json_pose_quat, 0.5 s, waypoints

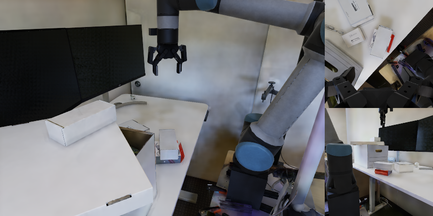R 350 125 404, -1 1 -100, -68 -73 0, 85. Camera 47 796 588, 40 -82 -41, -90 -44 0
{"arm": {"position": [0.350, 0.125, 0.404], "rotation": [0.002, -0.931, 0.366, 0.007], "gripper": 0.085}}

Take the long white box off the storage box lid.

{"arm": {"position": [0.394, 0.314, 0.452], "rotation": [0.023, -0.853, 0.521, -0.015]}}
